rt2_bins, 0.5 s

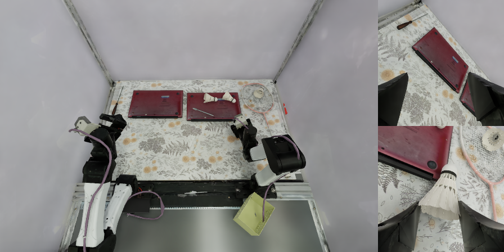R 352 -280 62, 95 4 -31, 18 -88 45, 53. L 220 344 314, 90 38 -22, 43 -66 61, 87. Camera -185 6 982, 50 2 -86, 0 -100 -2

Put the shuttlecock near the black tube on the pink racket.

0 128 128 128 128 128 128 118 128 128 128 128 128 128 0
